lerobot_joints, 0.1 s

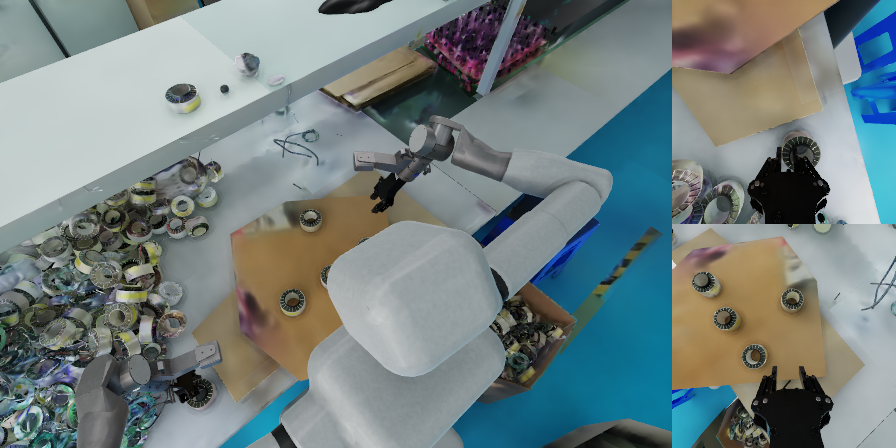R joints 75 91 -79 -115 44 49 48, 371 -313 168, 25 33 -91, 80 -60 0, 39. L joints -80 81 106 -106 -9 2 -63, 304 321 27, -8 -26 -96, -96 28 0, 18. Camera -50 166 1032, 42 -34 -84, -63 -78 0
{"right_j1.pos": 75.3, "right_j2.pos": 90.6, "right_j3.pos": -78.8, "right_j4.pos": -115.4, "right_j5.pos": 44.1, "right_j6.pos": 49.1, "right_j7.pos": 48.2, "right_grip.pos": 56, "left_j1.pos": -79.7, "left_j2.pos": 80.6, "left_j3.pos": 106.2, "left_j4.pos": -106.0, "left_j5.pos": -8.6, "left_j6.pos": 2.2, "left_j7.pos": -62.9, "left_grip.pos": 26}

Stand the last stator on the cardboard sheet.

{"right_j1.pos": 75.3, "right_j2.pos": 90.4, "right_j3.pos": -78.7, "right_j4.pos": -115.1, "right_j5.pos": 44.0, "right_j6.pos": 49.2, "right_j7.pos": 48.3, "right_grip.pos": 57, "left_j1.pos": -79.8, "left_j2.pos": 80.8, "left_j3.pos": 106.0, "left_j4.pos": -106.3, "left_j5.pos": -8.5, "left_j6.pos": 2.2, "left_j7.pos": -62.9, "left_grip.pos": 0}
